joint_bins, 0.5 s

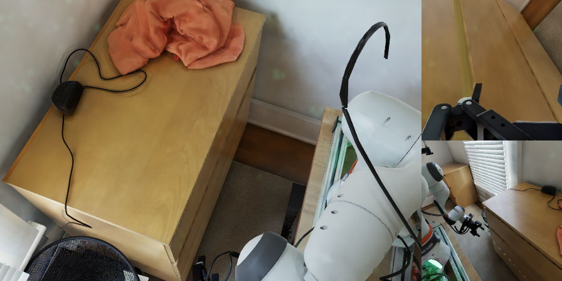R joints 70 86 -11 -87 -33 117 50, 311 207 -271, 28 -85 -45, -54 24 -80, 88. Camera 226 430 1001, 15 -44 -89, -94 -33 0

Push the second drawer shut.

done
